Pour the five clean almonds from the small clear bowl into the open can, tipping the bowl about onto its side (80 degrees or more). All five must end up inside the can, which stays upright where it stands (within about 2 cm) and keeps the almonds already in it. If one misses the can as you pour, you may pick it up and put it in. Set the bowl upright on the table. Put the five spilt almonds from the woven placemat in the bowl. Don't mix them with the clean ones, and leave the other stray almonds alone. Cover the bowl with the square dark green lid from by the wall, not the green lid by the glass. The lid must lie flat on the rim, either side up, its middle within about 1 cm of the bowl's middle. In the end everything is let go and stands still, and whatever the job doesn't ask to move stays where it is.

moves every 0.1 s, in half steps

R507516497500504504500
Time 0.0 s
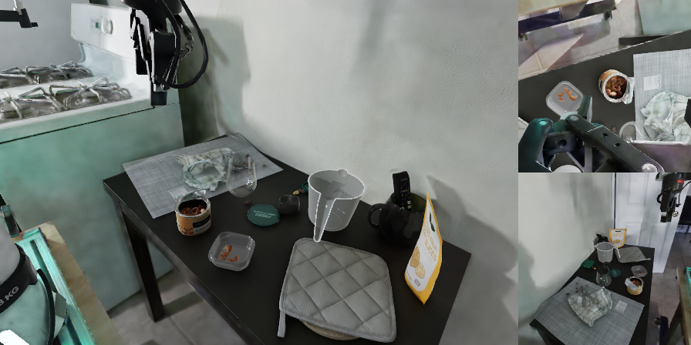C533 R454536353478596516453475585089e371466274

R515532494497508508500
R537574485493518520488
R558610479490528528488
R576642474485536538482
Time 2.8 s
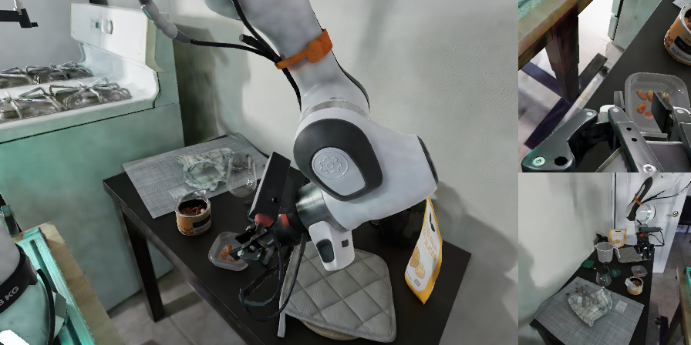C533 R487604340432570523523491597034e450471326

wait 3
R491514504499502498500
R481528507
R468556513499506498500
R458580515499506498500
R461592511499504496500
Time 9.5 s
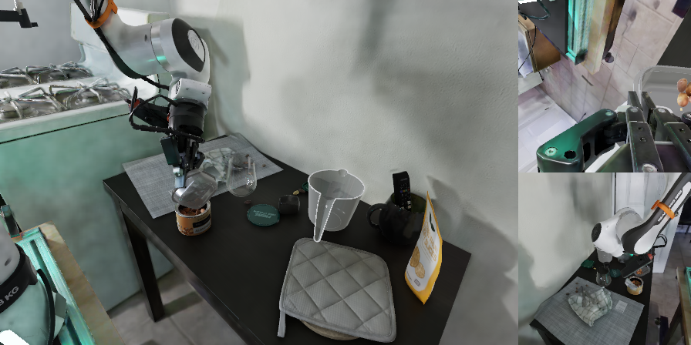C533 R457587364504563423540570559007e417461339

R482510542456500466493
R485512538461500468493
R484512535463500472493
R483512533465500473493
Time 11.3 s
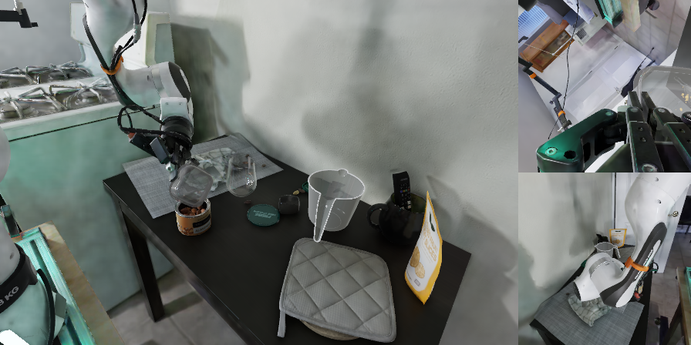C533 R452589374519523405565570530007e416483368

R496502501
hold
hold
hold
hold
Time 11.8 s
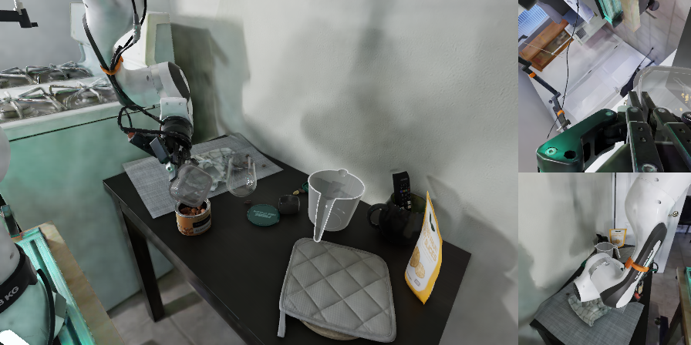C533 R452589374519523405564571530007e416483368

hold
hold
hold
hold
R505500491507500508493
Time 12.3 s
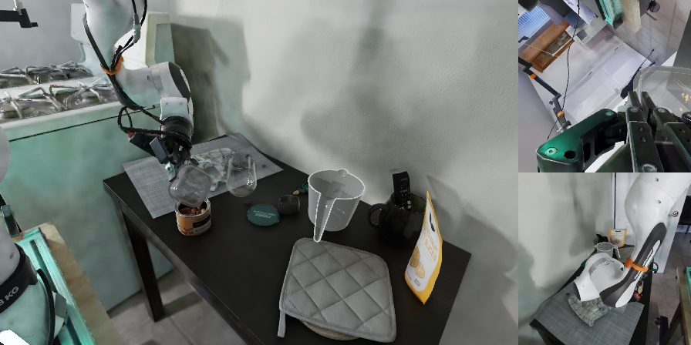C533 R452589374519523404564571530007e417482368

R511498485516500513493
R525494471535500527493
R533490454552500539493
R539482437564502547493
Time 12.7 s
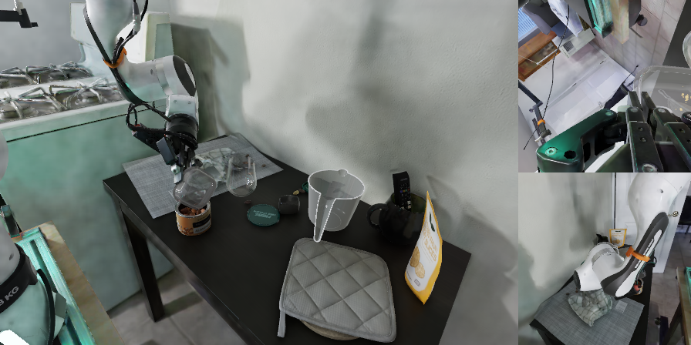C533 R456591373515537408554575538007e418477361

R541474425570502551493
R538478418573502553493
R535486415575500552493
R532498414574500550493
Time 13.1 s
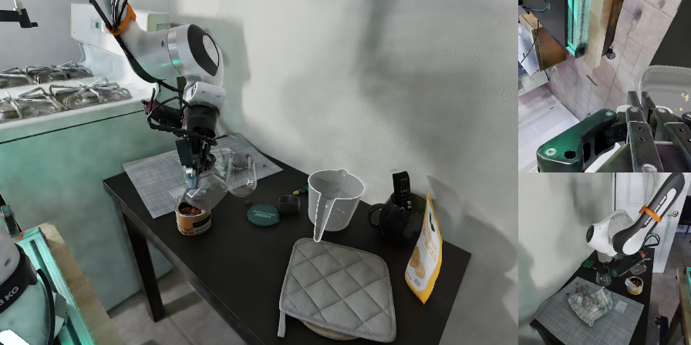C533 R465588364498566425535571561007e420462340

R531504416574498550493
R531514423573500548493
R531520433573502546493
R534532452573506542493
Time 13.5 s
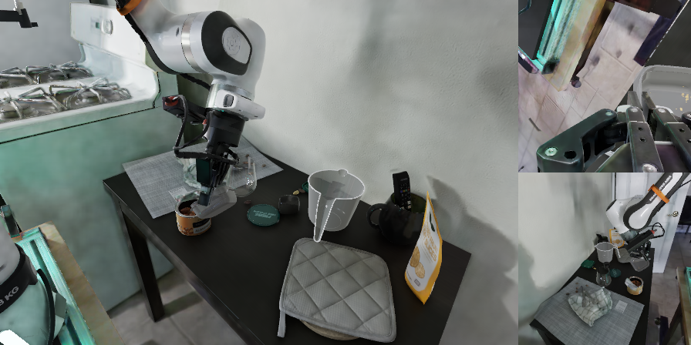C533 R472590353475584453519552583007e420457323

R537544468572510540493
R537556485571516538493
R542568496569520537493
R546578503564522537493
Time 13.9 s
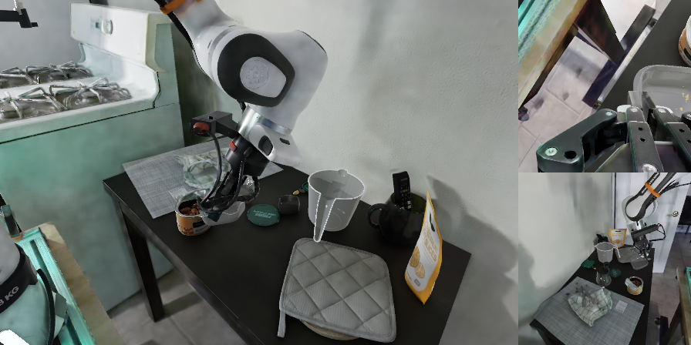C533 R476596351453588490519521596007e427458321

R557584507562522535493
R559600507557520535493
R553608504554518537493
R538610504537512528493
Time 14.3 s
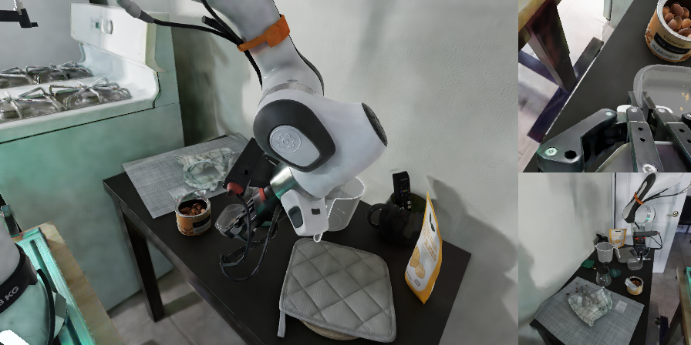C533 R484608351440577522529495596007e443467327

R525606503523508521493
R509582507510502513493
R500556511504500509493
R498528512500500506493
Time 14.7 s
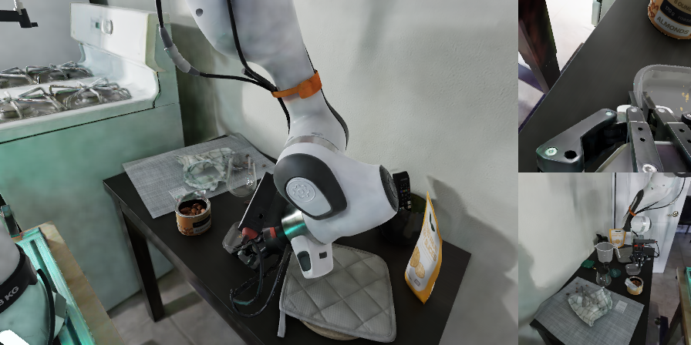C533 R487621351436572528531490595007e455478332

R497508508
R497500503
R494502500
R493502499
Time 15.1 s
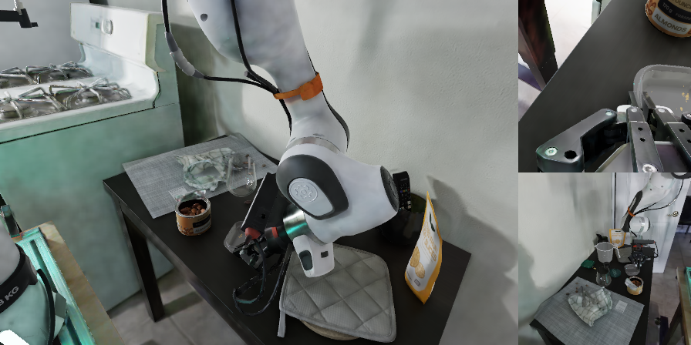C533 R487622352436572528530489595007e456479332

R491502499
R493502499500504504523
R495500498500504504523
R495500498499502503521
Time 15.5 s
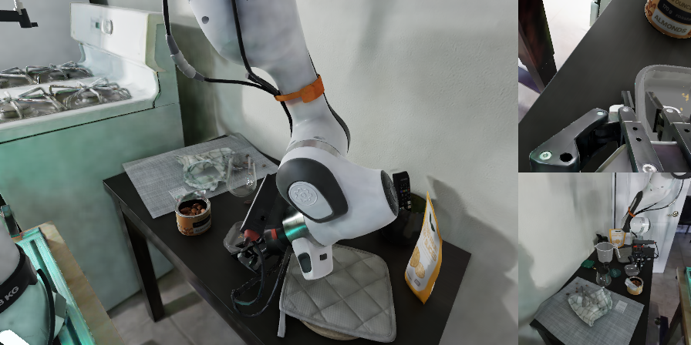C533 R487622352436571529531489594024e457479331

R496500500499502503511
hold
hold
hold
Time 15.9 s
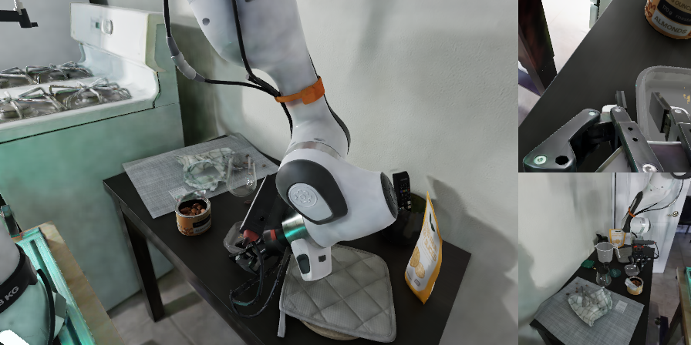C533 R486622352435570530532490594031e457479331

hold
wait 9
R501478497
R501460497
R506414509499498498500
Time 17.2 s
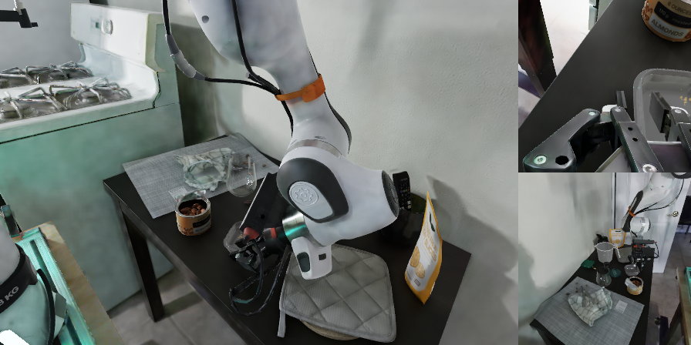C533 R486621353435570530532490594031e457479331

R511374517
R534380564500484483500
R555402605499472470500
R568442641500460457500
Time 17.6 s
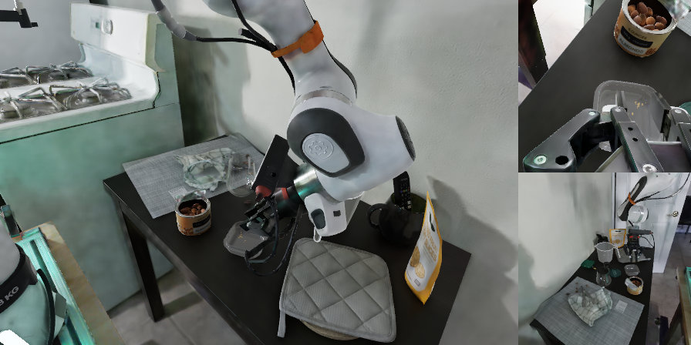C533 R493604363438574528526485596031e449471329

R572476658498454451500
R578504662497450445500
R582516661498448442500
R583522663500446442500
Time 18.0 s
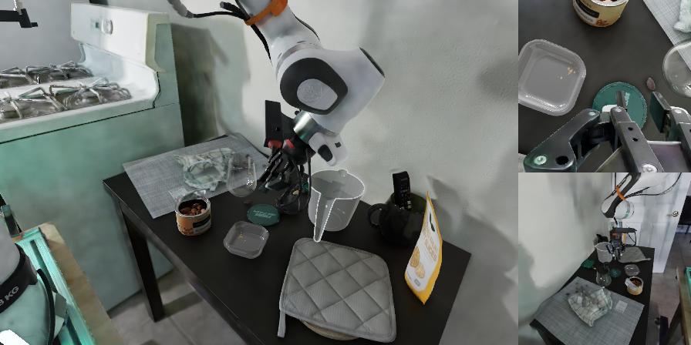C533 R502599388454588516498481598031e444471337

R580524666501446439500
R563526673501444439500
R544526679503442438500
R513524682503442438500
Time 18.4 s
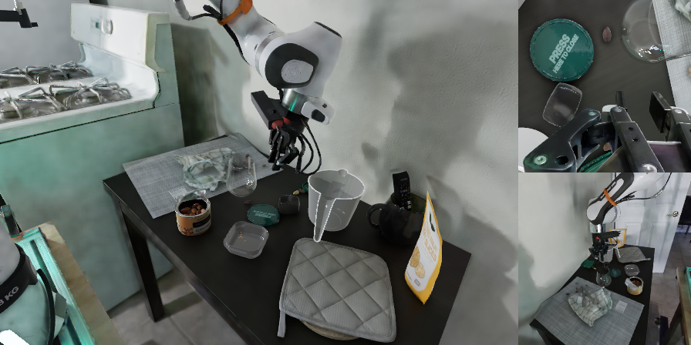C533 R508600411476597509471484594031e441474345

R489522681504444440500
R476532680504450445500
R470540678503454449500
R489564649502466462500
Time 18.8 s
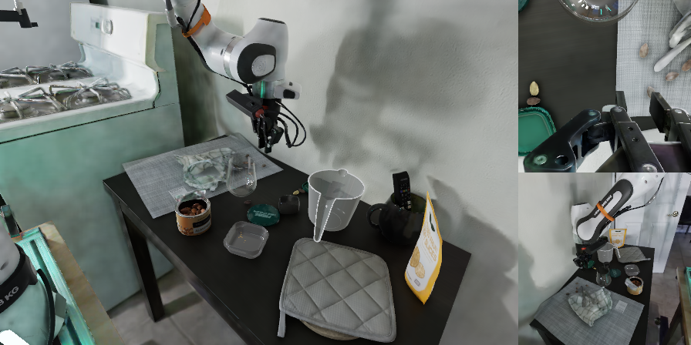C533 R502603441502600508442495582031e435479356

R508586622500478474500
R529588577500488485500
R538580545500492489500
R534556525501494491500
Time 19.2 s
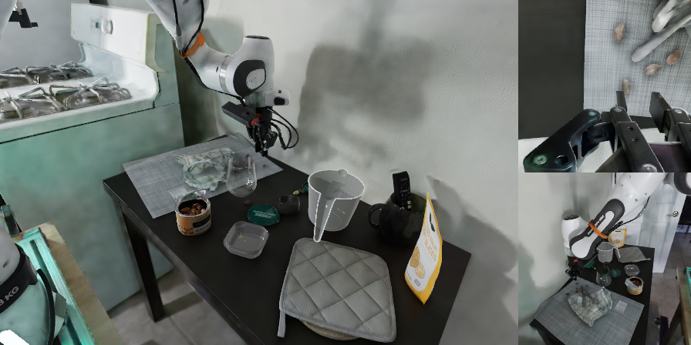C533 R502613451507599508438498578031e435488365

R526532517501494491500
R519514514501494493500
R516506513501494493500
R513506510501494493500
